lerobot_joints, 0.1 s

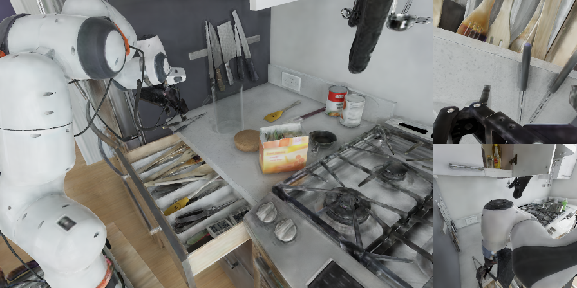R joints 18 19 22 -109 -16 138 37, 535 402 70, 20 5 -98, -18 98 1, 86. Camera 48 -482 591, 50 66 -56, 75 -66 -10
{"j1.pos": 17.7, "j2.pos": 18.8, "j3.pos": 21.7, "j4.pos": -109.0, "j5.pos": -15.5, "j6.pos": 137.6, "j7.pos": 37.4, "grip.pos": 100}

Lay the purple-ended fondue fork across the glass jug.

{"j1.pos": 18.9, "j2.pos": 20.7, "j3.pos": 21.1, "j4.pos": -106.0, "j5.pos": -17.1, "j6.pos": 135.4, "j7.pos": 39.1, "grip.pos": 100}
